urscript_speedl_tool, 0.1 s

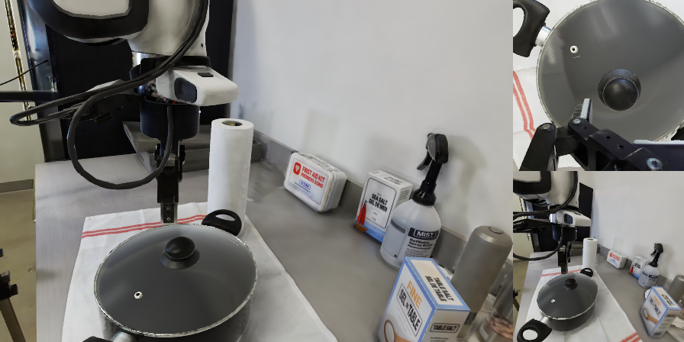R -106 236 392, -1 100 -3, -21 3 98, 87. Camera 448, 4 39 92, 100 -9 0

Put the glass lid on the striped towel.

speedl(in_tool([-0.027, -0.010, 0.006, -0.06, -0.03, 0.05]), a=5)
rq_move(1)
